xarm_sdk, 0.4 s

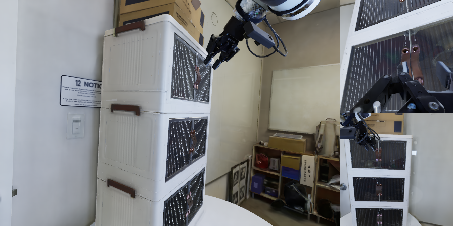R 662 33 721, 71 2 -71, -1 100 2, 46. Camera 240 501 551, 82 -57 -3, -57 -82 6
arm.set_servo_cartesian([662.1, 33.3, 721.0, 178.6, 44.9, 179.3])
arm.set_gripper_position(452)

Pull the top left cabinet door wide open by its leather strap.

arm.set_servo_cartesian([690.7, 32.8, 692.6, 180.0, 44.9, 179.8])
arm.set_gripper_position(453)
